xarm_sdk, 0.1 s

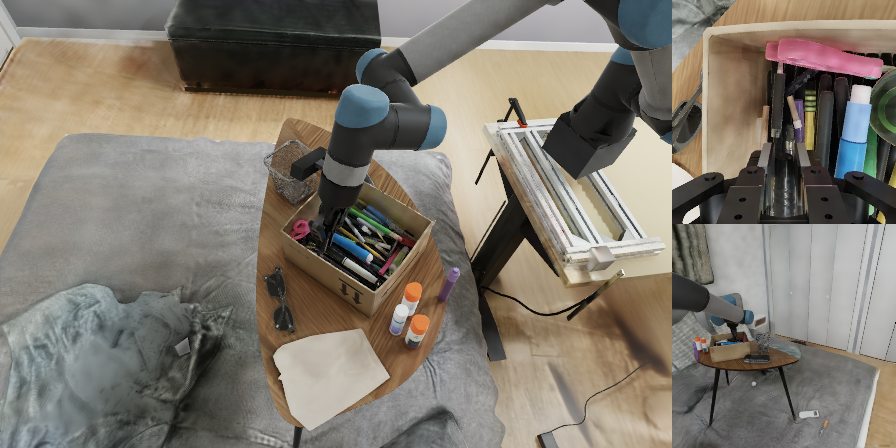R 834 72 89, 32 15 -94, -80 -50 -34, 13. Camera 1004 483 783, -24 -51 -82, -90 43 0
arm.set_servo_cartesian([833.8, 72.2, 88.6, -159.8, -2.4, -58.8])
arm.set_gripper_position(126)

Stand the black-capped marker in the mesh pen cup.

arm.set_servo_cartesian([835.9, 65.6, 111.4, -157.3, -5.4, -56.6])
arm.set_gripper_position(0)
